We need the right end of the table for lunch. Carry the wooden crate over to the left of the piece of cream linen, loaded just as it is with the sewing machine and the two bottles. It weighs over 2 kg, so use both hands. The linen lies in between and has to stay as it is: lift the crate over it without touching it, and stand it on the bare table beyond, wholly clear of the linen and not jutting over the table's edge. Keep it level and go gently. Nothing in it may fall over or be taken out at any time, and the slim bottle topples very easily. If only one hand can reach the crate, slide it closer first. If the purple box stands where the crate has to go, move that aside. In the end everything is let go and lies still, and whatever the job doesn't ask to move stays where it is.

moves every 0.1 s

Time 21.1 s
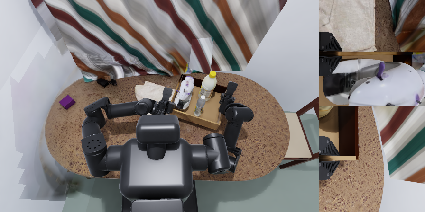C562 R607775416525569568594500465009e579757303 L515772398522580556594499465009e412727352

R465502510499496501493 L467501501499497500492e471490495
R463500511500496500493 L465501502500497501492
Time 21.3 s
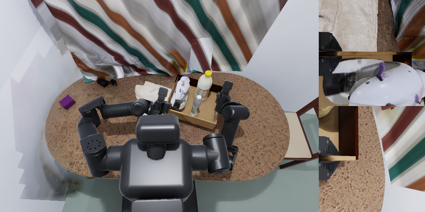C562 R600775418524569568594500467009e577757305 L509772398521580556594499466009e407725351

R464500511500496500493e496501504 L466502502500497501492
R464500511500496500492e499500504 L466502501500496501492
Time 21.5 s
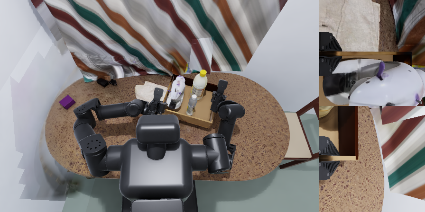C562 R593775420522569569595500469009e575757306 L502772398519580557595500468009e401724349

R463502510500496501493 L466502501500496500492
R464503509499496500493 L467503500499496500492
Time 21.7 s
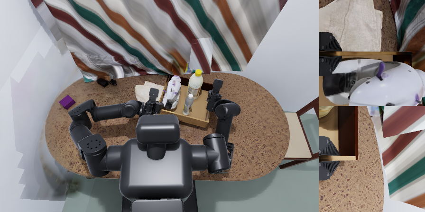C562 R586775421521569569596500471009e574758307 L496772397518580557596499470009e396723346

R464501510499496500493 L466502500500496500492
R462500510500495500493e500499506 L465502499500496500492e473489485
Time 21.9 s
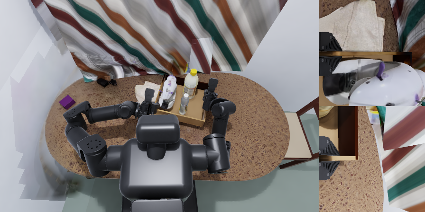C562 R579774423519569570596500474009e572758309 L489771397517580558596499473009e391722342

R463502509500496501493e505498504 L467502498500496501492e475488485
R464504507499496500492 L467503497499496501492
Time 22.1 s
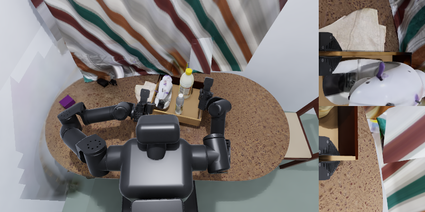C562 R573775425518569571597500476009e572758310 L483771397515580558597499475009e386719339

R463503507499495500492 L466504496499496501492
R463501507499495500493 L467503496500496500492
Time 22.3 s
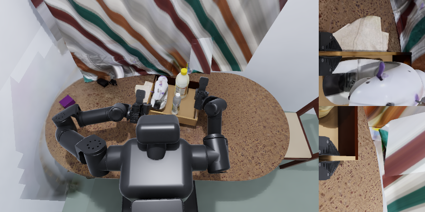C562 R566775426516569571598500478009e570758311 L477772395514580559597499478009e381717335

R463501506499496500492e501498508 L467502496500496500492
R461502506500496500492e504497508 L465502495500496501492
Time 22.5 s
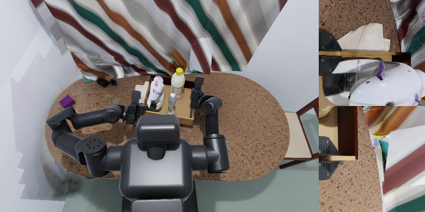C562 R558775427514569571598500480009e570757313 L470771395512580559598499480009e377715330

R463502506500495500492 L467502495499496501492
R463501504499495500492 L468503493499496500492
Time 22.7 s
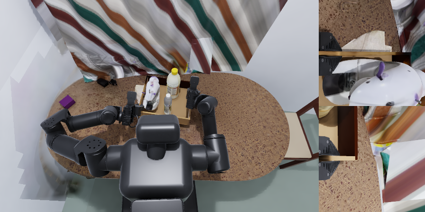C562 R552775427512569571599500483009e569757314 L464771393511580559598500482009e373713326

R462501504499495500492 L466503492500496500492
R462501504500495500492e501496510 L466503491500496501492
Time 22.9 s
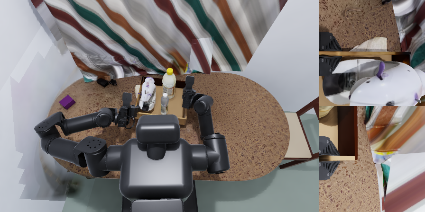C562 R544775428510569572599500486009e567757316 L458771391510580560599499485009e369710320

R462501502500495500492e505496510 L466503491499495501492
R461501501500495500492 L466503489499495500492
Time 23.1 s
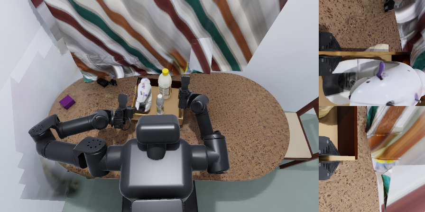C562 R537775428508569572599500488009e567756318 L452771389508580560599499487009e366707315

R462501501499495500492 L467503489499495500492
R462501500499495500492 L467503488499495501492
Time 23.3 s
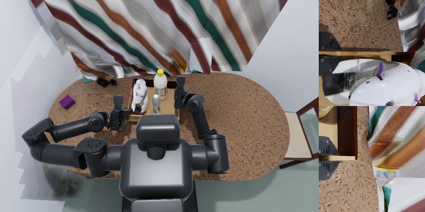C562 R530775428506569572600500491009e565756319 L446771387507580560600499490009e364703309

R461500499500495500492e496497511 L466503487500495501492
R461500498500495500492e499496511 L467504486500495501492
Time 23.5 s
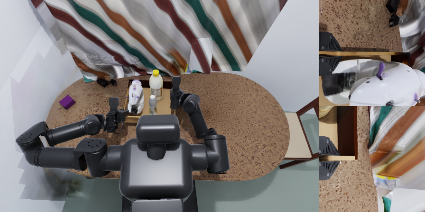C562 R523775428504569572600501494009e564756321 L440771384505579561600499493009e362699302

R461501497500494499492 L467504484499495500492
R460500495500495499492 L467504482499495500492
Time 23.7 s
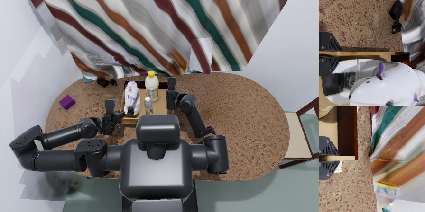C562 R516775427502569573600500497009e562755322 L434771381503579561600499496009e361694296

R461500495499495500492 L467504482499495501492
R462501494499495500492e493497510 L469504481499495501492
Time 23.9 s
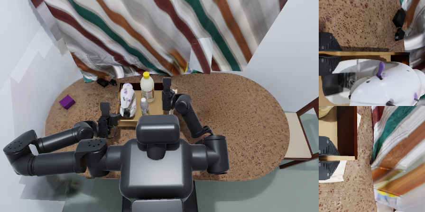C562 R509775426501569572600500499009e559755324 L429771377501579561600499499009e361689289

R461500493500495500492e496496510 L468503480499495501492
R462500492500494500492 L469504480499495500492e504466473
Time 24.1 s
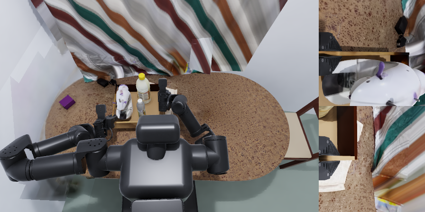C562 R502775424498569572600500502009e558754325 L423771374499579561600499502009e361683283

R462500490500494500492 L469504478499495500492e507464474
R461499489500495500492 L468503476499495501492
